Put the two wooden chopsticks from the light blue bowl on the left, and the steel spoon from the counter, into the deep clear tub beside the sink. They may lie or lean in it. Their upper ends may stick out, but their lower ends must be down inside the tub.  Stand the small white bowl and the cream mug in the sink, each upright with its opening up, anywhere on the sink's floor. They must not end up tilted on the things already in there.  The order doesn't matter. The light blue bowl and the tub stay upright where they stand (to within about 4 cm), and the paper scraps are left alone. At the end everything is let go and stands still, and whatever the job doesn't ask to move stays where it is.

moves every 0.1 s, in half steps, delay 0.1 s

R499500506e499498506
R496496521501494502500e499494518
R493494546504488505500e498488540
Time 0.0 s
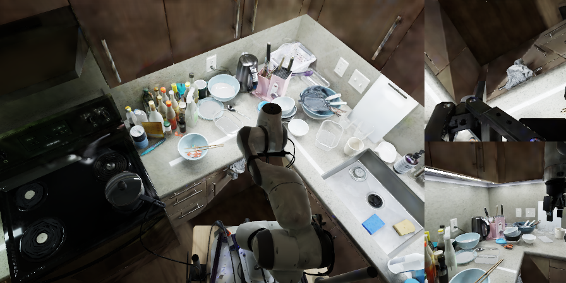C558 R550784407501600498400501503089e551702289

R488490580505480506500e496480571
R481488613506474511500e495474602
R477492644507468512500e495472635
R476500672508462514500e494476663
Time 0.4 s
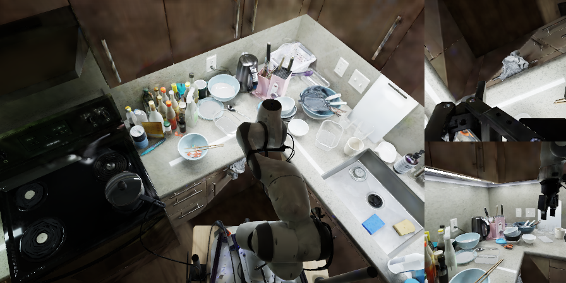C558 R548783416499600502400499494089e550700296

R477512697509458515500e493484687
R480526717511454514500e495498706
R484542732514452515500e497516719
R487560742515450513500e499536728
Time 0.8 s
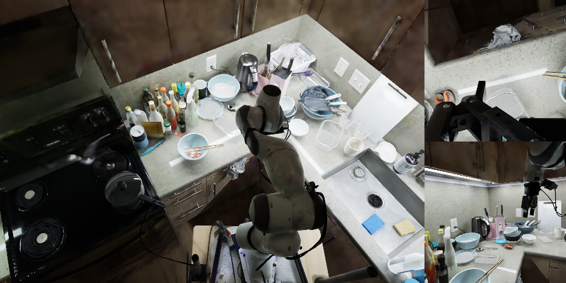C558 R545784441491599508404494473089e550698317

R489578745517450512500e503558730
R494596744521450511500e505580726
R499612738523450510500e510602717
R502626728525452509500e512620703
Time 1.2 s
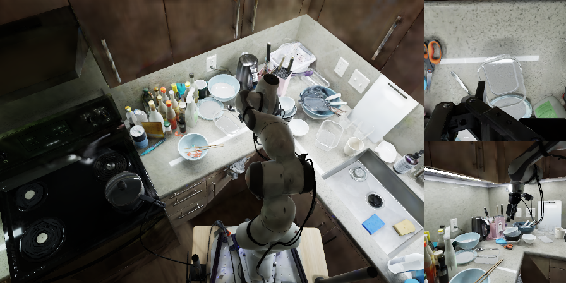C558 R543796473483598514414492450089e550704346

R505634713526454508500e515634687
R507638696526456505500e515644667
R511640675528460504500e517650646
R514634656527464502500e518650625
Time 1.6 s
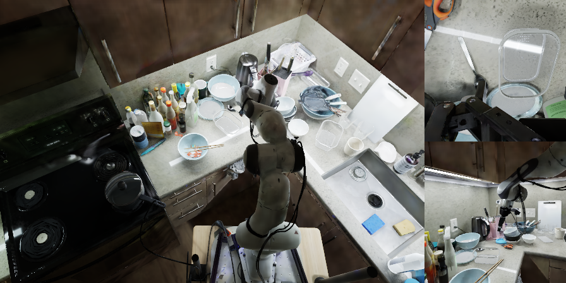C558 R544817500478595520427497432089e551720371

R514626636525468503500e516644603
R515610615524474502500e516634583
R513592596521478501500e514618565
R510568575518482501500e514596547
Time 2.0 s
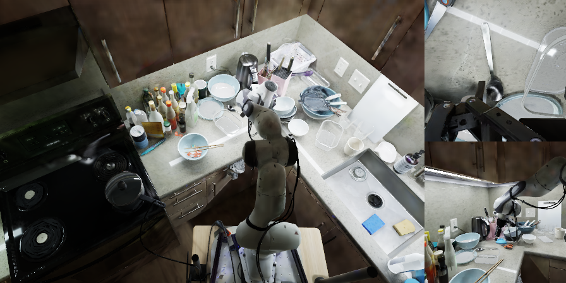C558 R546838515475593526438505422089e553738386

R504540558515488503500e510570533
R501514544511492504500e507544520
R500496533508494504500
R500488526507496502500
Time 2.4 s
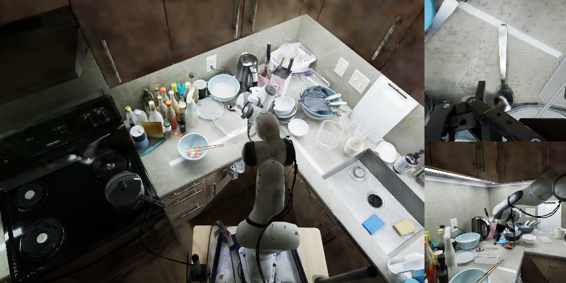C558 R547847521474592529442509419089e553748390

R499486518505498504500
R498490514
R499492511
R499494508
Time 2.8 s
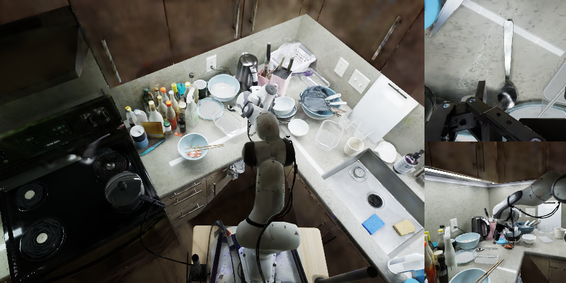C558 R547846523473591530443510419089e554749391

R499498506
hold
hold
hold
